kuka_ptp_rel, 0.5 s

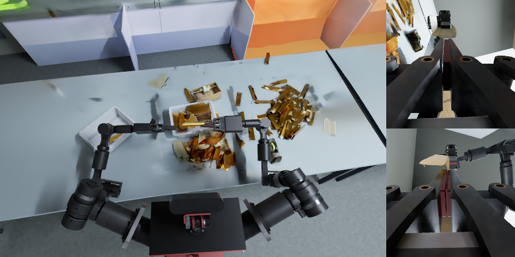R joints -77 90 123 -91 103 96 89, 459 -69 283, -1 100 2, -97 0 -26, 1. L joints 57 89 -104 -86 -94 77 -11, 450 90 283, -1 -100 -1, -26 -1 96, 0. Camera -120 15 1313, 48 -2 -88, -5 -100 0

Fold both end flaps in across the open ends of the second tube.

R: GRIP(0.0)
L: PTP_REL {A1 1.65, A2 0.70, A3 0.05, A4 -1.76, A5 0.11, A6 -0.14, A7 0.20}
